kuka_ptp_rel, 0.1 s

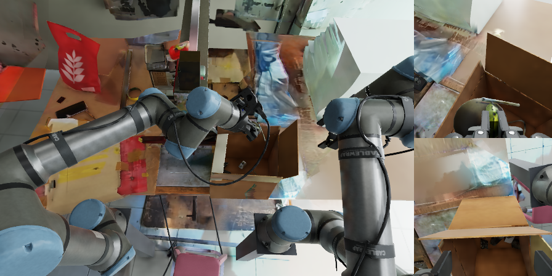R joints -90 -55 -104 -107 105 101, 239 -419 402, 5 24 -97, -98 19 0, 87. L joints -137 -85 -106 -40 80 13, 271 -206 383, 30 -60 -74, -90 -44 0, 12. Camera -180 -42 1030, 53 -1 -85, 3 -100 3

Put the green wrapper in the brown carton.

R: GRIP(86.9)
L: PTP_REL {A1 -0.02, A2 -1.67, A3 -2.70, A4 3.84, A5 -0.84, A6 1.27}
L: GRIP(11.9)
